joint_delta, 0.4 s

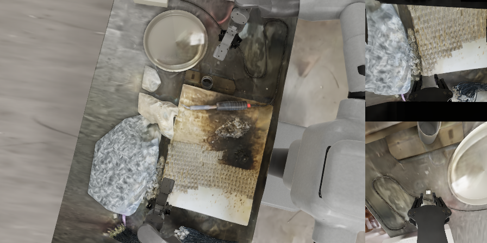R joints 15 66 -29 -89 -9 20 73, 360 -398 6, 4 17 -99, 98 -20 0, 31. L joints -66 49 80 -78 -2 22 -74, 459 265 31, -1 -18 -98, -100 7 0, 39. Camera 432 45 1312, 2 -8 -100, -97 -25 0

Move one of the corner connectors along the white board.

R501500499501500500501499 L501499502502500501503499
